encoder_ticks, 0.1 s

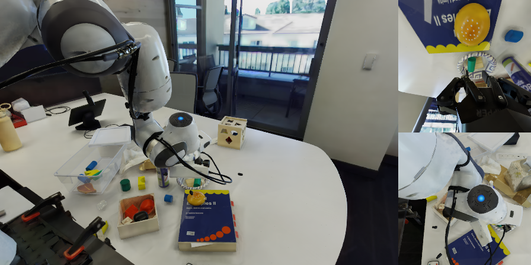R joints -42 55 22 -116 -11 186 -46, 617 -157 91, 41 13 -90, -39 92 -4, 45. Camera 9 -546 638, 77 46 -44, 51 -86 -2
1565,2675,2295,729,1924,4170,1524,45

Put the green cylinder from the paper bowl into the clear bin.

1590,2677,2278,736,1932,4174,1531,45
